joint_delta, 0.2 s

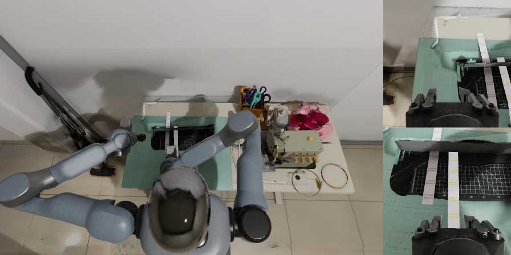R joints -148 -87 96 115 147 27 79, 351 87 26, 47 4 -88, 8 -100 0, 43. L joints -60 -13 95 -130 -143 28 -62, 424 274 132, 45 1 -89, 1 -100 0, 43. Camera -27 -36 1157, 45 3 -89, 3 -100 -2

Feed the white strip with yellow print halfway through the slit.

R495501494499496502495501 L500500500500500500500501
